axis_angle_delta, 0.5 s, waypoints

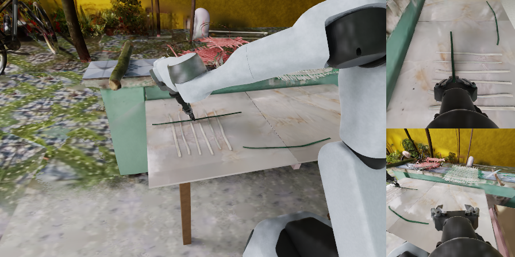R 298 -322 187, 78 22 -58, 27 -96 -1, 90. L 518 392 17, 1 -42 -91, -100 -2 0, 9. Camera -363 597 655, 77 -18 -61, -23 -97 0

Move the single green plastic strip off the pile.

left position: 0.7 -4.6 3.2; rotation: -0.41 -0.05 -0.91 0.1; gripper: 0.0
